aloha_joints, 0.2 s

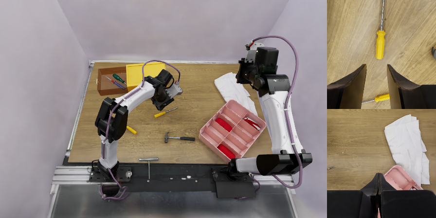R joints 2 78 93 -50 0 0, 368 -289 340, 81 3 -58, 4 -100 0, 0. L joints -34 114 93 -50 7 26, 348 58 98, 19 -28 -94, -88 -47 -4, 31. Camera -156 50 961, 49 -1 -87, 0 -100 1
[-0.601, 1.987, 1.622, -0.879, 0.131, 0.461, 0.36, 0.035, 1.364, 1.626, -0.874, 0.002, -0.007, 0.00]

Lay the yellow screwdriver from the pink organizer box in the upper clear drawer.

[-0.600, 2.025, 1.626, -0.860, 0.173, 0.503, 0.36, 0.035, 1.364, 1.626, -0.874, 0.002, -0.007, 0.00]
